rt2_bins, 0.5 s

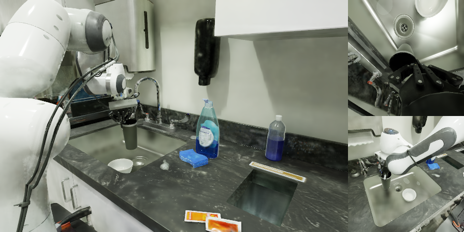R 628 402 38, 15 12 -98, -83 56 -5, 6. Camera -107 -454 405, 79 54 -28, 56 -83 -1

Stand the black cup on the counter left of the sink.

0 100 156 171 121 126 163 254
